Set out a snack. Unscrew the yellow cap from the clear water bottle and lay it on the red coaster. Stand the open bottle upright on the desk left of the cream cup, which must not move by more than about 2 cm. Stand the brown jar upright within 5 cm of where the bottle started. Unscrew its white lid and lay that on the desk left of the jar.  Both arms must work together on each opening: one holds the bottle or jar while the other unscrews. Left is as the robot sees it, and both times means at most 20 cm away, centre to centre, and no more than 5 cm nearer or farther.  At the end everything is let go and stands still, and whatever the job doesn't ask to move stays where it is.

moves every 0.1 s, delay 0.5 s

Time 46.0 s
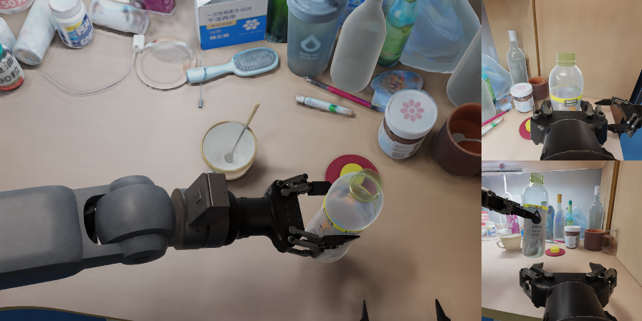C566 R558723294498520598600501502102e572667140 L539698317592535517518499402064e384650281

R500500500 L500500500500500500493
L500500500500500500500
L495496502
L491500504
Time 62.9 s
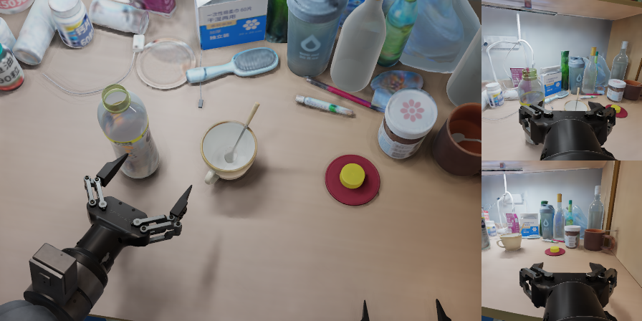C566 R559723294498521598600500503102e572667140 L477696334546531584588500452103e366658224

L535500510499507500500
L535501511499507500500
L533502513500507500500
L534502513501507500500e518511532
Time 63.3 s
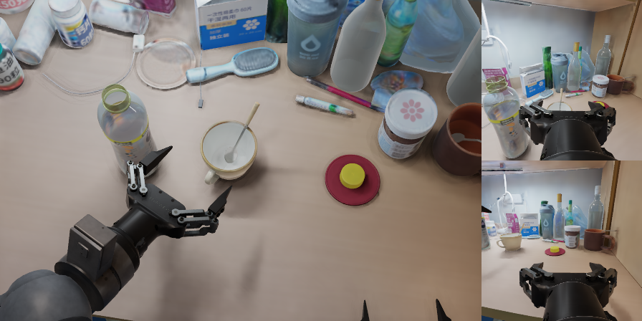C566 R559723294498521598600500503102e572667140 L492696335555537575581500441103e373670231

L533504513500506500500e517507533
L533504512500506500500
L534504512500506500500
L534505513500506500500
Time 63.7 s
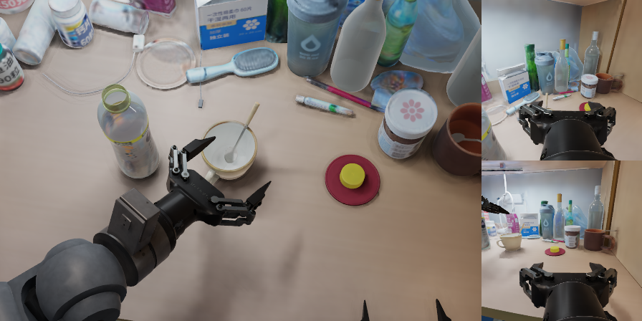C566 R559723294498521598600500503102e572667140 L507697339562538569574499433103e382679241

L533504513500507500500e519500532
L532504513500507500500e517496533
L533503514500506500500
L535504512500506499500
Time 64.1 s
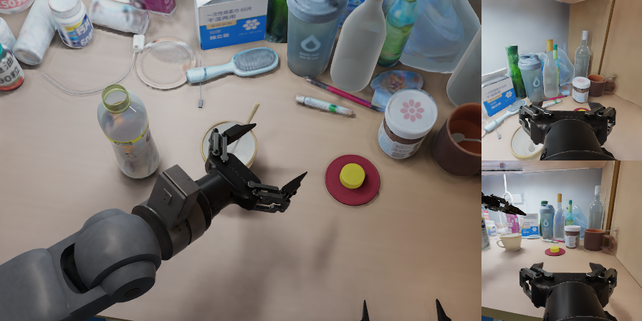C566 R559723294498521598600500503102e572667140 L520699343568538563568500427103e390682253

L533505513500506500500e522497528
L531506514500505500500e521493528
L519502510500503500500
L517504508500502500500
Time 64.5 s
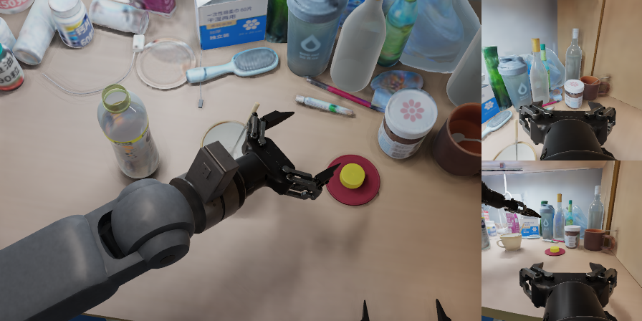C566 R559723294498521598600500503102e572667140 L532700348573538557561500421103e397683264

L519506508500502500500
L520505507e514495515
L512503506499501500500e507492514
L510502506
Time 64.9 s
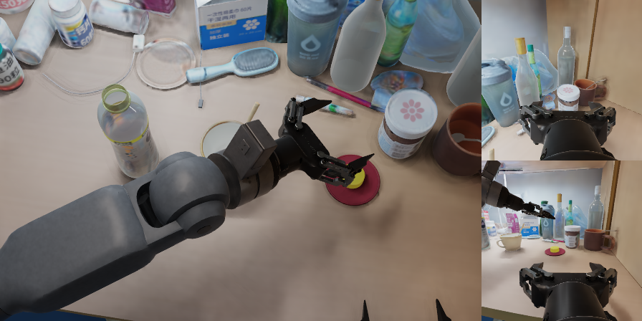C566 R559723294498521598600500503102e572667140 L545702353577538551555500417103e406683274

L510501505
L510502503500501499500
L508501503
L507501503e504494509
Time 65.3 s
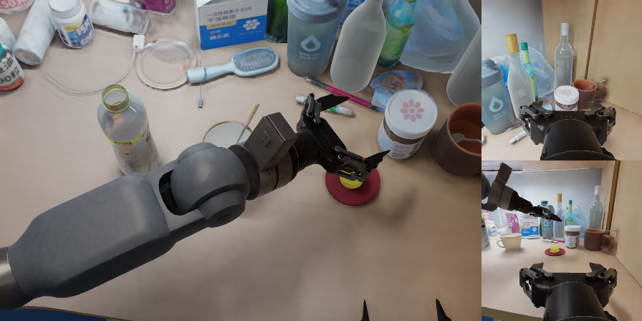C566 R559723294498521598600500503102e572667140 L551704355578538549553500415103e410682279

L508501502e504493510
L507501504
L505501504
L505499500
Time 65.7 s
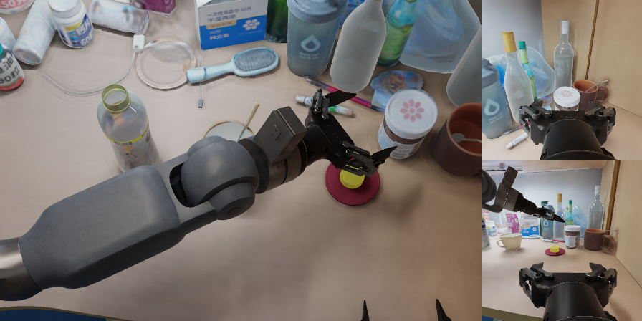C566 R559723294498521598600500503102e572667140 L555705358578538549553500415103e413681282

L503498500
L503498499
L503498499
L502498499
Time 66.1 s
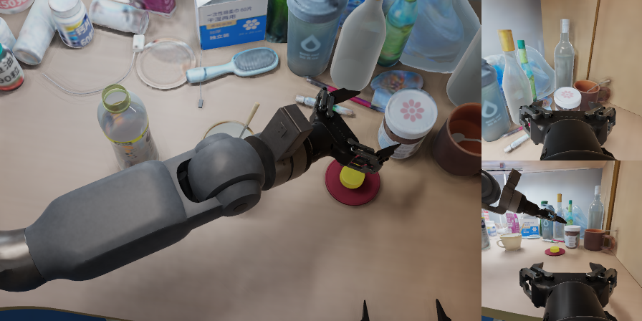C566 R559723294498521598600500503102e572667140 L556706359578538549553500415103e414679284

hold
hold
hold
hold
L507503504
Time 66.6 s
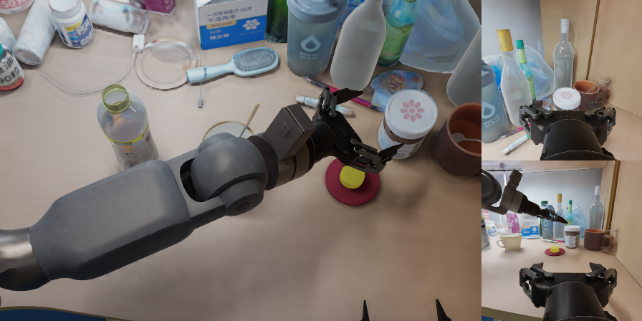C566 R559723294498521598600500503102e572667140 L557706359579538549553500415103e416679284

L513506507
L519510511
L519512513
L513510510
L510508509
L510507508
L511506506
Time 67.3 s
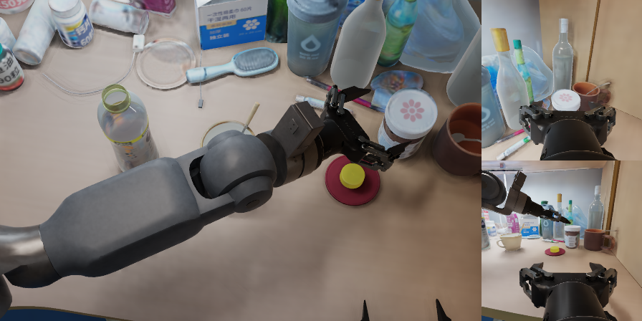C566 R559723294498521598600500503102e572667140 L561707361579538548552499415103e419680285

L508506506e508495507
L506505505e506494507
L503503505
L504503504
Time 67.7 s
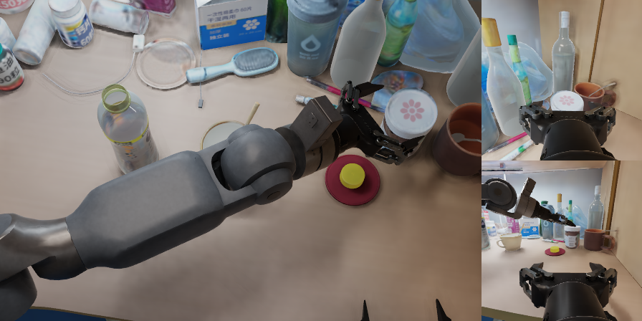C566 R559723294498521598600500503102e572667140 L568711365579538548552499415103e426680288

L505504504
L506504503
L504503503
L502502502500501500460
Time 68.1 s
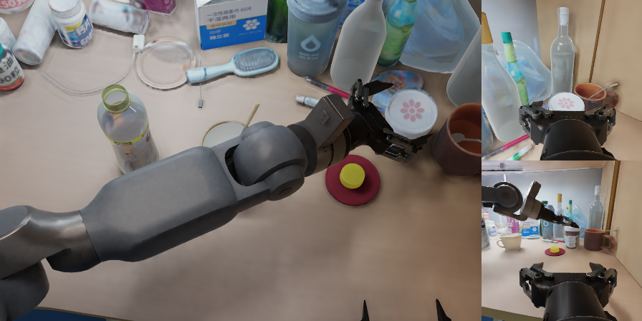C566 R559723294498521598600500503102e572667140 L571712366579538548552500415103e430679290

L500500501500501500460
L498501501501500501460
L499501501501499501460
L499501501500499501460
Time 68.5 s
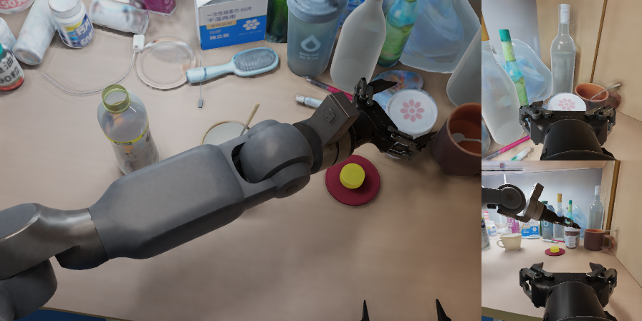C566 R559723294498521598600500503102e572667140 L573714368579538548553499415103e432679290

L499501501500500500460
hold
hold
hold
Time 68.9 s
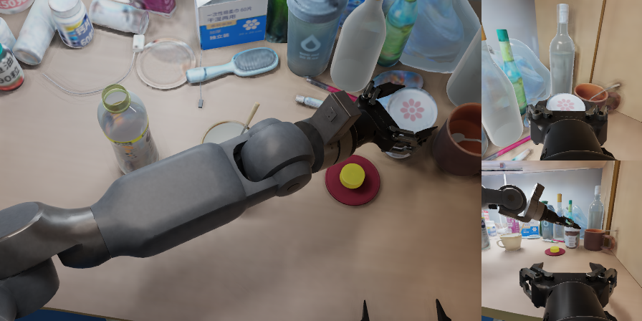C566 R559723294498521598600500503102e572667140 L574713368579538548552500415084e432679291

hold
L499500500500500500514
L499500500500500500512
L499500500500500500509
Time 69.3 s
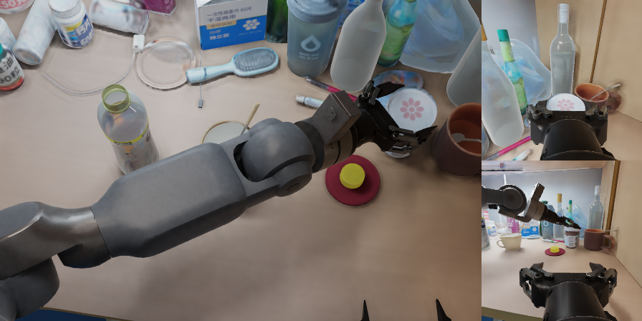C566 R559723294498521598600500503102e572667140 L574713368579538548552500415084e432679291

hold
hold
hold
hold
L500502500
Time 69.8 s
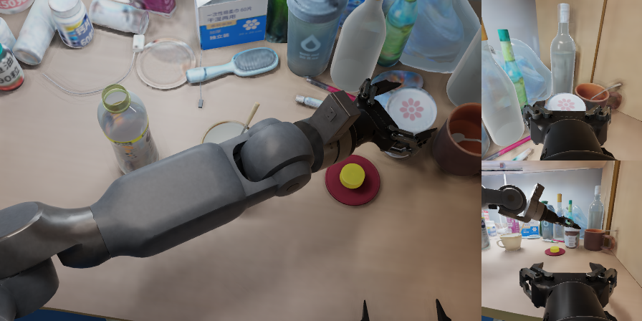C566 R559723294498521598600500503102e572667140 L573714368579538548552500415094e432679291

L499505500
L499505500499500501460
L500503499499500501460
L500500500500500500460
L500500500500500500460
L500500500500500500460
hold
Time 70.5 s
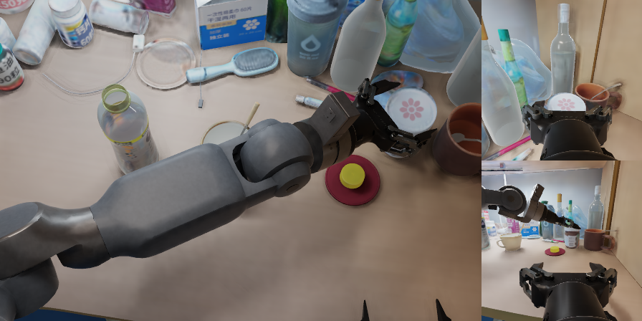C566 R559723294498521598600500503102e572667140 L573715368579538548552500415085e432679291

hold
hold
hold
hold
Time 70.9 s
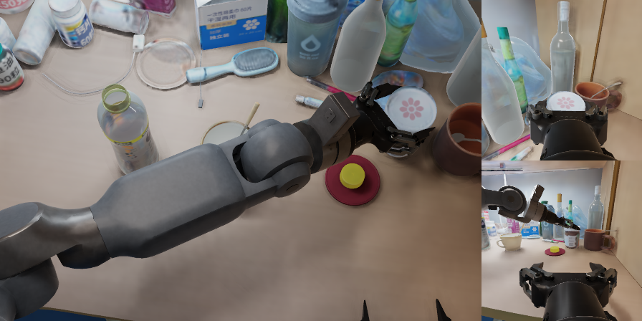C566 R559723294498521598600500503102e572667140 L573715368579538548552500415084e432679291

L500494500
L500488500
L500479496500503500490
L501470492501506499490
L500472483501512498490
L499481473501518498490
L496491471501519499490
L497493472501519499490
L498492472501519499490
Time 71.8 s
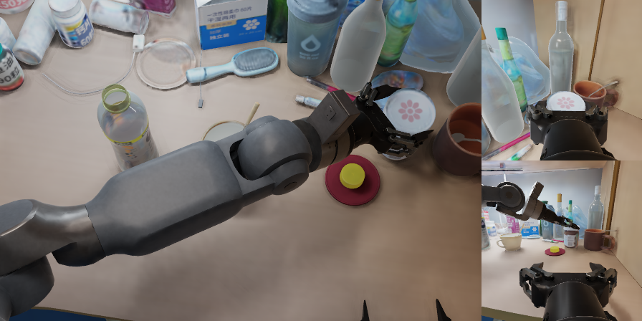C566 R559723294498521598600500503102e572667140 L572711365580540544548500413084e429676292

L496494473501518499490
L495494474501518499490
L495495473501519500490
L495494474501519499490
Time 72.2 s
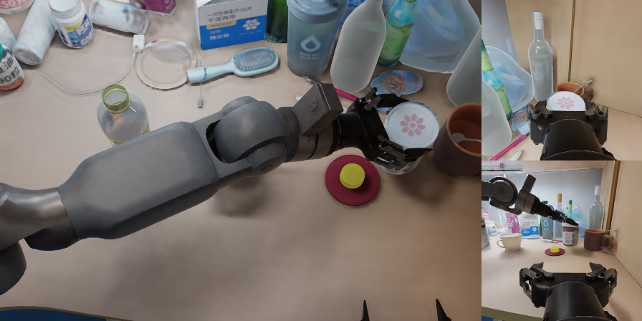C566 R559723294498521598600500503102e572667140 L571708352590539520522499403084e423671295

L495494474501518499490e509495505
L496496472501518499490e512497505
L497494471500519498490
L497494472500519499490
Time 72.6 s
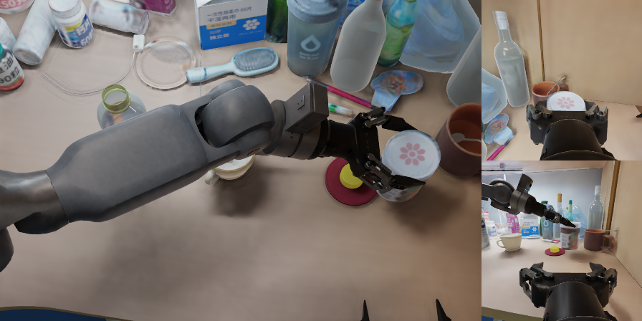C566 R559723294498521598600500503102e572667140 L569708338592540494494499400084e422666298

L496495474501519500490
L496495473501519499490
L496496473500518499490
R500503511 L496503473500518500490
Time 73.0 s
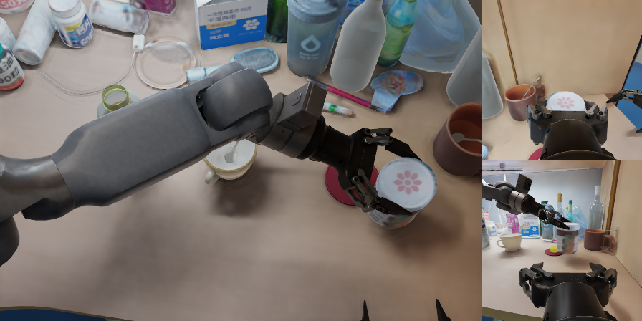C566 R559723294498521598600500503102e572667140 L567707325586539468466499406084e426663301

R500506523 L496508474501517500490
R500506529 L499511485500510499490
R499506526 L501512496500504499490
R499505522 L501511499
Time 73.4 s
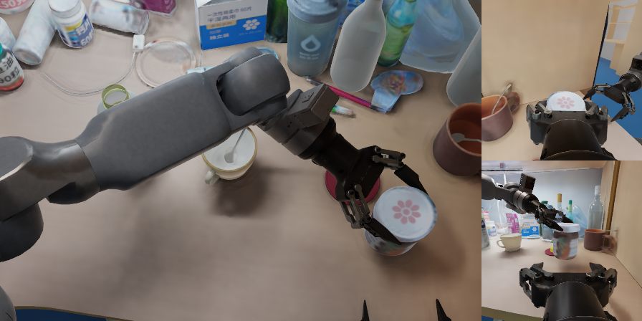C566 R559723294498521598600500503102e572668141 L564707312574539445441499419084e434660304

R499504513 L502504498
R500504510 L503501498e504491504
R499505510 L503500499e505489505
R499503511 L501501500
